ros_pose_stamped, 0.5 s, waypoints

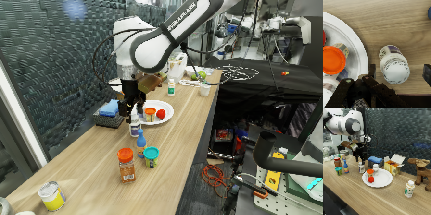R 617 157 87, -1 1 -100, -5 100 1, 69. Camera 246 588 470, 43 -74 -52, -86 -50 0
pose: {position: {x: 0.6167, y: 0.1569, z: 0.0867}, orientation: {x: 0.026, y: -1.000, z: -0.007, w: 0.003}}
gripper: {position: 0.0688}

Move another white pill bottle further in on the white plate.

pose: {position: {x: 0.6225, y: 0.1535, z: 0.0794}, orientation: {x: 0.026, y: -1.000, z: 0.002, w: -0.001}}
gripper: {position: 0.0695}
